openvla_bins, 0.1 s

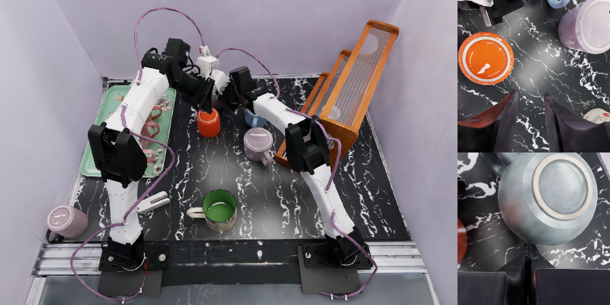R -19 -203 1042, -60 -16 78, 48 -86 19, 0. L -71 -150 855, 60 16 79, 67 44 -60, 29. Camera 852, -1 -51 -86

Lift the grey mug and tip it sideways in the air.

128 128 125 129 128 128 0 116 117 143 143 138 134 82
